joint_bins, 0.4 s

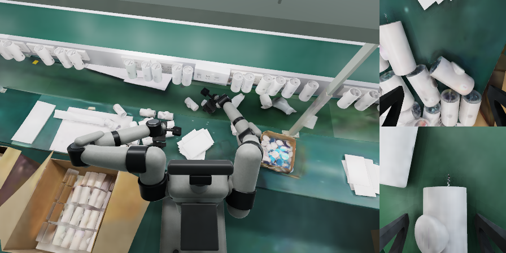R joints -35 13 -33 -63 2 40 -40, 597 -88 13, 32 40 -86, 79 -62 0, 76. L joints -54 73 -74 -141 -6 58 -57, 304 178 134, 0 -1 -100, -100 0 0, 89. Camera -184 31 1177, 48 0 -88, 0 -100 0

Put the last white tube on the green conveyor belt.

127 139 124 109 137 138 128 250 128 128 128 128 128 128 128 253
